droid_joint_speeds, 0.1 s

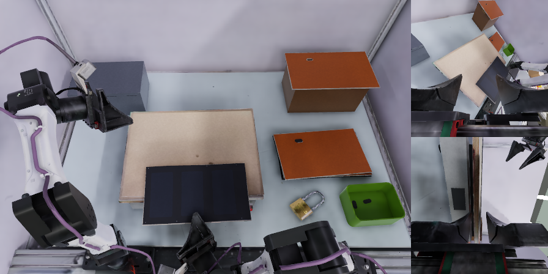R joints 104 118 41 76 69 -89, 82 85 123, 82 57 0, 0 1 100, 37. L joints 25 84 88 -75 67 38, 298 282 302, 51 -78 -35, -62 -62 48, 86. Camera -169 34 937, 54 3 -84, 4 -100 -2

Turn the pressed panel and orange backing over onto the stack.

[0.00, 0.00, 0.00, 0.00, 0.00, 0.00, 1.00, 0.00, 0.00, 0.00, 0.00, 0.00, 0.00, 0.00]
